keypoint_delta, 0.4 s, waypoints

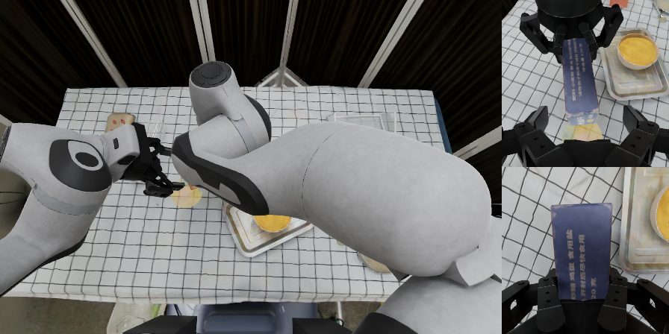R -70 688 299, -2 100 -4, 43 -3 -90, 45. L -181 628 244, 57 80 20, 33 0 -95, 85. Camera 833, 1 93 37, 100 -1 0

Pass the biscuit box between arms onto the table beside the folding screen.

R491496484508501507496500493 L501503505502499501503499501
